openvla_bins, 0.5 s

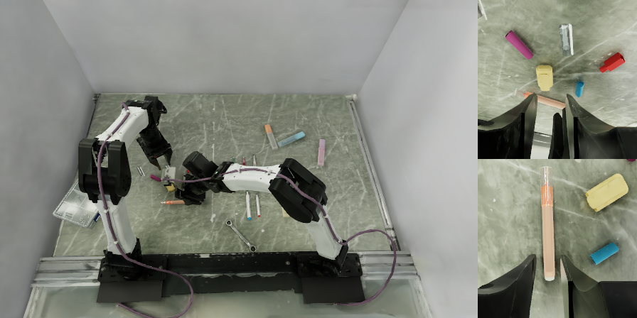R -180 137 1002, -71 38 59, -2 -86 52, 26. L -266 15 1014, -4 52 85, 83 -46 32, 30. Camera 968, 3 -52 -85

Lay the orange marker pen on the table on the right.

128 128 128 128 127 129 76 128 128 128 128 128 128 88
